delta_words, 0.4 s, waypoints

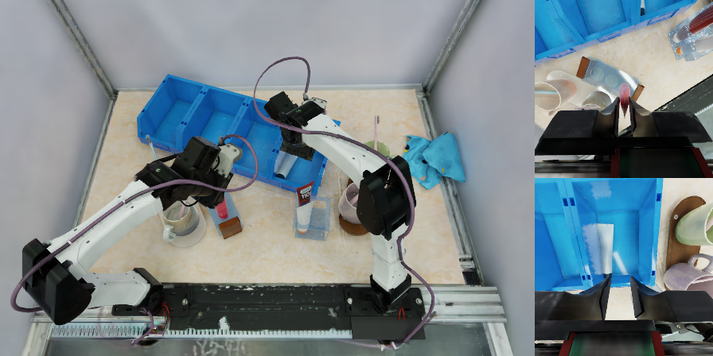R 74 823 544, 22 85 47, 91 -1 -41, 40. L -147 799 396, 33 84 43, 80 0 -60, 18. Camera 964, -2 87 49, 100 3 0

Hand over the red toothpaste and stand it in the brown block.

R tipaway 0 close 1 L right 1 down 8 tipaway 1 tipright 1 close 17
